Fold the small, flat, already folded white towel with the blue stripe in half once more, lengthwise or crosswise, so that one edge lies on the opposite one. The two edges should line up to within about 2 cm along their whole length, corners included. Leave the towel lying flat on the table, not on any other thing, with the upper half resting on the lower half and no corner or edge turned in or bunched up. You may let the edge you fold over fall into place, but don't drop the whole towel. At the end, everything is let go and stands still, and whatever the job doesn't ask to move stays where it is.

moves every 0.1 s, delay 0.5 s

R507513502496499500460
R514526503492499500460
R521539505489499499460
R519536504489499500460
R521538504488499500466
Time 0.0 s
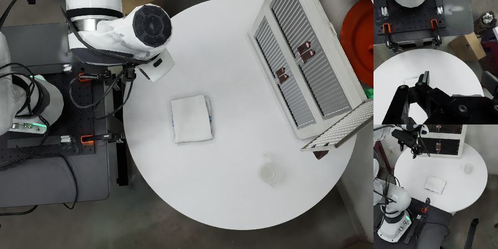C584 R459734318473595513507489599087e366632293

R523538503488499500475
R527540504486500499484
R524532505489500500493
R525533506489500500500
R527535506488500499500
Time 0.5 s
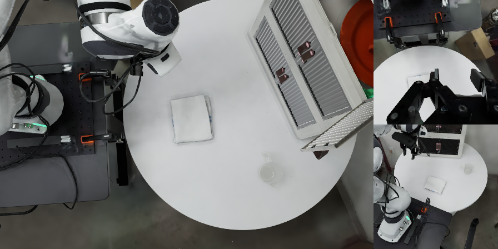C584 R463743319473596505505496600053e373631295

R530539505487499499500
R525533506489500499500
R526536507489500500500
R527538506488500499500
R529542506487500499500
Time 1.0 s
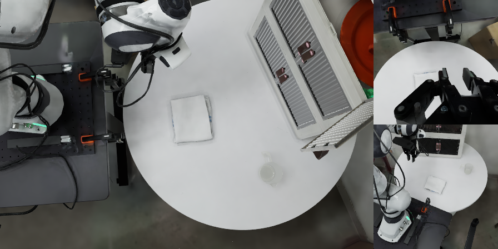C584 R469758320473596490503511599032e389630299

R525535507489500499500
R525537508489500499500
R527539507489500499500
R529543506487499498500
R525536506490500498500
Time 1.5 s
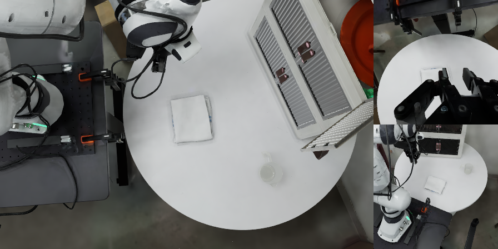C584 R476771320474593476501525597032e406634302

R525539505489500498500
R526541503488500498500
R528544502487499498500
R524537501489500499500
R523539501488500499500
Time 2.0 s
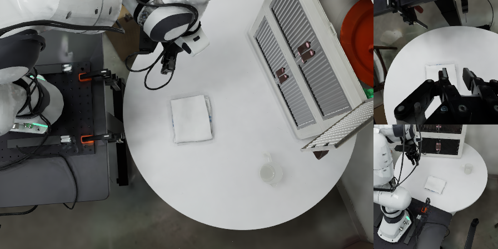C584 R482785322474589463499538593032e422641306

R523539499486500499500
R524542498484499499500
R521534498486500499500
R521537498486500499500
R522539497485499498500
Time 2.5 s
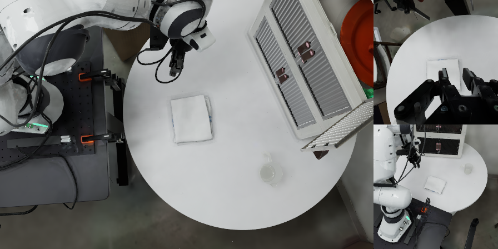C584 R487799323476585454498547588032e436652312

R523542496484499498500
R520535496486499498500
R519537496485499498500
R519539495485499498500
R520541494484499498500
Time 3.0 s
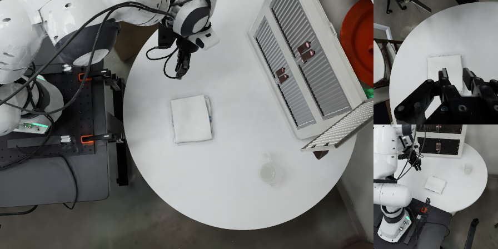C584 R492813323476578443496558581032e446666320

R518535495486499498500
R516533495487499498500
R515528495488499497500
R514523495489499497500
R513519495490499497500
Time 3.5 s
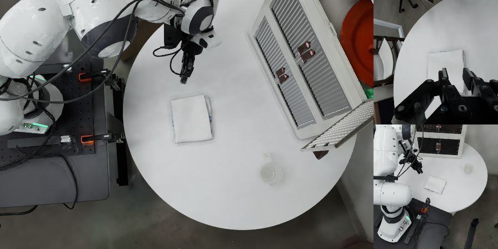C584 R495826322477571433495568573032e451681327

R512515496491499498500
R511511497492499498500
R510509497493499498500
R510507497493499498500
R509506497493499498500
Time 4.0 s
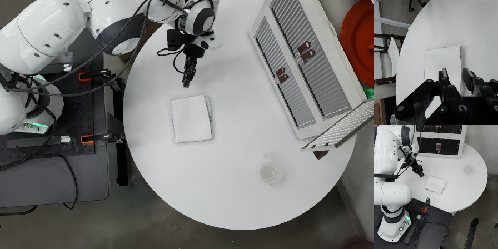C584 R497840321479563425494576565032e454697333

R509506497493499498500
R508504497494500498500
R508501497494500498500
R507499498495500498500
R507497498496500498500
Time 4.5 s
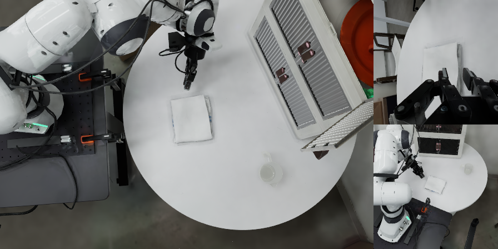C584 R498845320479559422494579562032e454705335

R506496498496500498500
R506495498496500498500
R505496499497499498500
R503498500
hold
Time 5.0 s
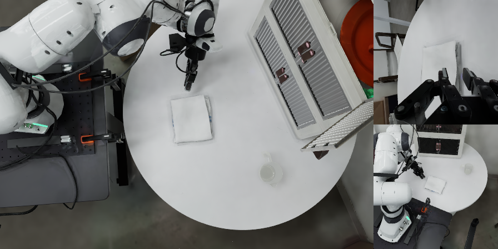C584 R498847320479558421494580560032e454709336

hold
hold
hold
hold
hold
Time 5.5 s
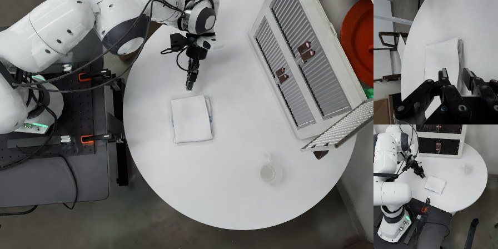C584 R500845319481555419495582557032e453710337

hold
R501511492
R502520486
R502526482
R503528484501499500500
R504527486
R505522489503499500500
R505518491503500499500
R505514494504500499500
R505512494504500500500
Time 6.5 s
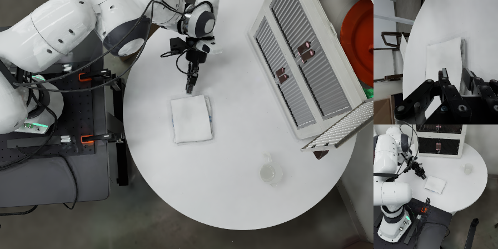C584 R500849315481553417494583555032e453713336

R505511494504500500500
R504510495504500500500
R503511499504499500469
R502513502504499500469
R502513504503499500471
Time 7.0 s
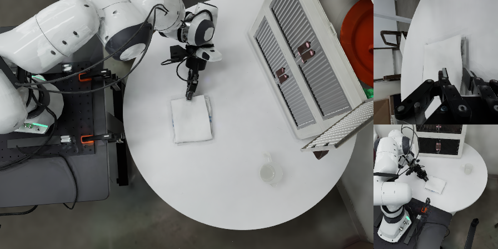C584 R500853311481553417494584554032e454717335

R502512504503499500480
R502510504503499500489
R502508504503500500491
R502508504503500500491
R502508504503500500491
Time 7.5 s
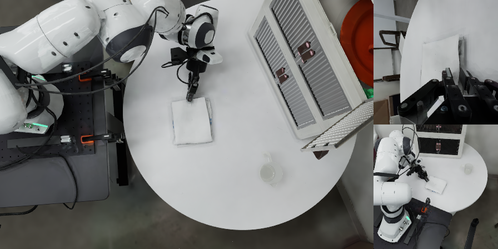C584 R500855309481553417495583555011e454718335

R501508503503500500491
R500508503
R500507503
R500507503
R500506502
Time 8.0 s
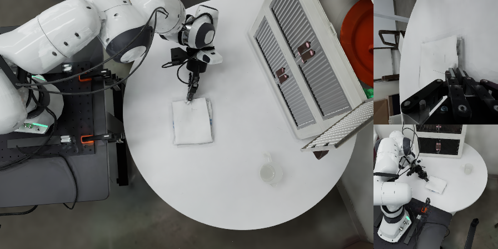C584 R501855310482553417495583555009e454718335

R500505502
R499503501
hold
hold
hold
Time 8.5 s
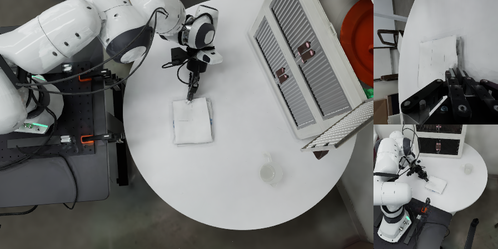C584 R501857310482554418495583556009e454719334

hold
hold
hold
hold
R499497500509501501491
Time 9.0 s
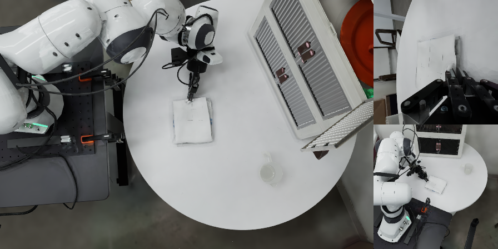C584 R501857310482555418495582557009e454719334

R499494499517502502491
R499490498525503502491
R497485497530504502491
R494478494531505503491
R490472492531504503491
R486465489530504503491
R483460486528503504491
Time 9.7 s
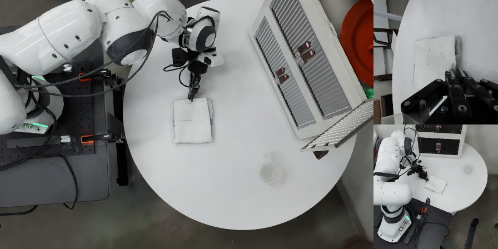C584 R502858310481563424494576565009e456714329

R481456483527502504491
R480455481527502504491
R480456478527502504491
R479458477527501504491
R479463476526501504491
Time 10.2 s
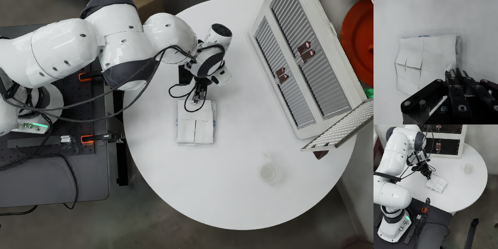C584 R506854309478587457498544590009e461697310

R479467476526500503491
R479472477527499503491
R480476478527499503491
R481481479527499503491
R481486481527498503491
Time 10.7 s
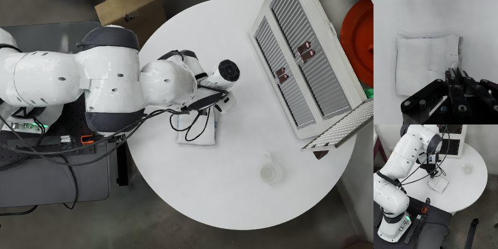C584 R507844302477597489501512599009e459686287

R480493484528497504491
R482498486529496505491
R486504488530496505491
R490508489531496504491
R492513492531496504492
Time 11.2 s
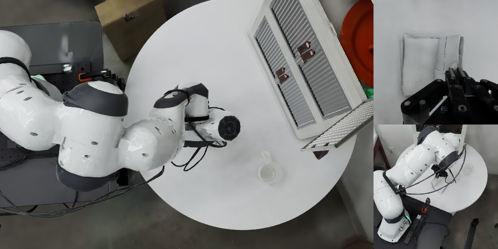C584 R508836289480594526504474597009e449685257

R493515494531496504492
R493512501524496504492
R495512504520496503492
R494510507517495503492
R494507507515494504492
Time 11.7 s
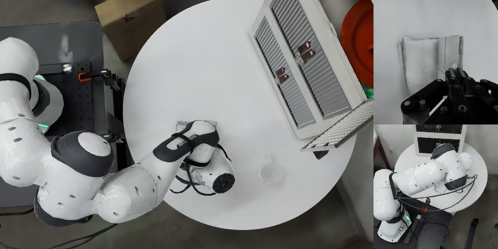C584 R506836280480582553503446584009e439695239

R493505506513494504492
R492504507511495504492
R491504508509495504492
R491503508507495504492
R490503508507494504492e513511513
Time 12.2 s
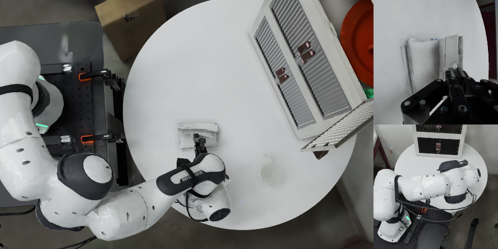C584 R506843275482565573502426567009e435714233

R490501509506494504492e514507514
R489501509504494505492
R488500510502493505492
R488499510501493505492
R487498510500493505492
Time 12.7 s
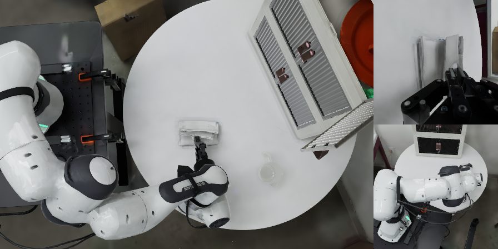C584 R507846273483559578502420561009e435722233

R486498510500493505492
R487498509500494505492
R490498505500495503492
R493498501499497502492
R495497498
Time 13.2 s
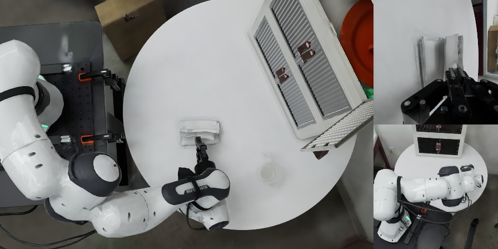C584 R508847273483556581502418557009e436724235

R497497497
R497497498
R498497500
R499497501
R499498502
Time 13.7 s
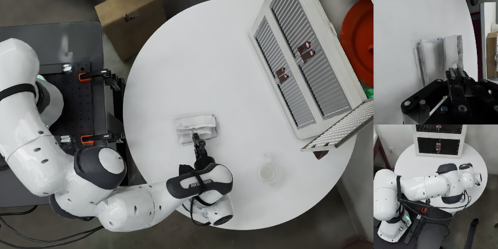C584 R505847276476556580501418557009e439724237

R499498502
R500498501
hold
hold
R502499501
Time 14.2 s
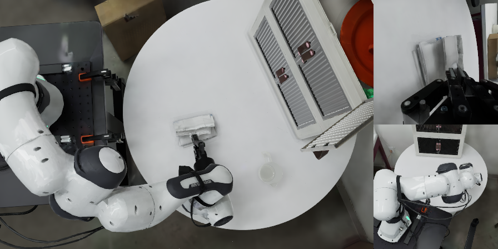C584 R504847275476556579501419558009e439723237

R502499501
R503500502
R503500501
R503501501
R502501501
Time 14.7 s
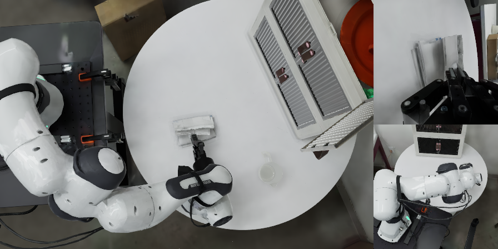C584 R504846275475556579502418558009e439723237

R502501500
R501502500
hold
hold
hold
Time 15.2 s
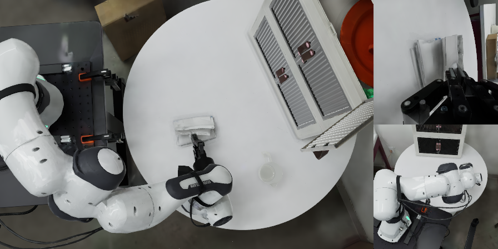C584 R504846276476555580502418557009e438723237

hold
R500501500500500500540
R500501500500500500540
R500501500500500500540
R500501500500500500536
R500501500500500500527
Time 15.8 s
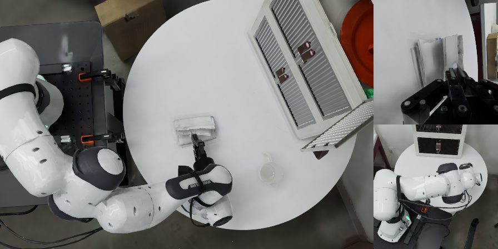C584 R504846276476556580501418558009e438723237

R500501500500500500519
R500501500500500500510
hold
hold
hold
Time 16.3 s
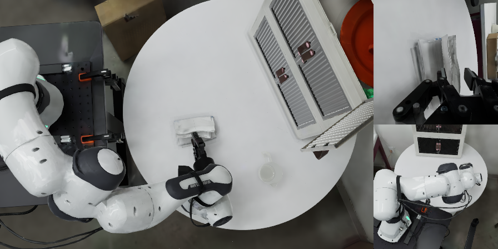C584 R504846276476556580501418558045e438723237

hold
hold
hold
hold
hold
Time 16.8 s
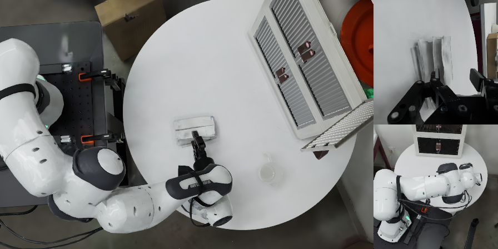C584 R504846276476556580502418558055e438722236

R501495493498500500500
R502490486496500500500
R503478476489500501520
R502465468481499501520
R499448469474498502530
R493435472470497503521
R487447482477497504512
R482464490484497505500e500435512
R481483494490498504500e501461510
R483497496493499504500
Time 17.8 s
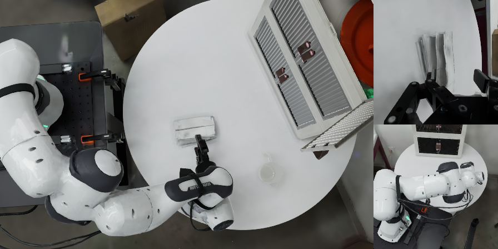C584 R509841269480564574502425566075e438715236

R488501498495500503500
R492500498496500503500
R496497498497500502500
R499495498
R501495499
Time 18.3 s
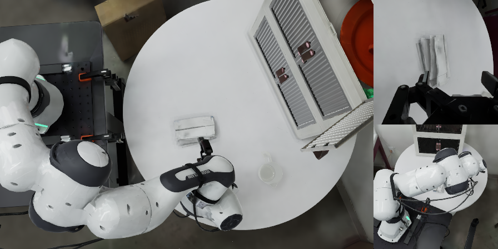C584 R507828265478576561501437578087e437695237

R501497500
hold
hold
R500502501
R501502501
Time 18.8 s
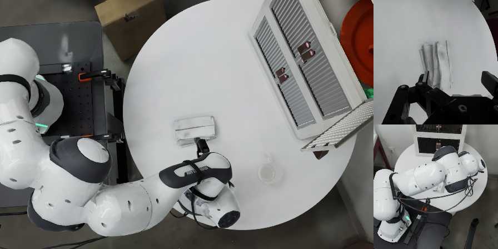C584 R505828264476577559502440580087e438693238

R501501501
R501501501
R501501501
R501501501
R501501501
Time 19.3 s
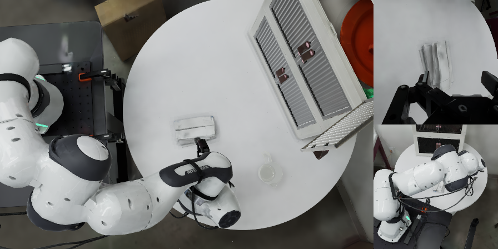C584 R505828264475577559503440580087e438692238

R501501501
R501501501
R502501501
R502501500
R502500500
R502500499
R503500499
R502500499
R502500499
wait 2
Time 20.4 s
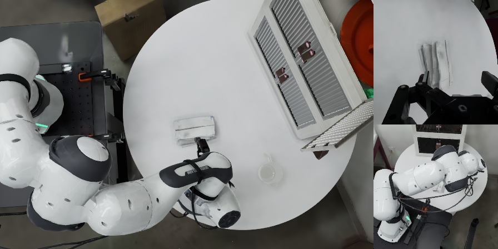C584 R505828264476577559503440580087e438692238

done
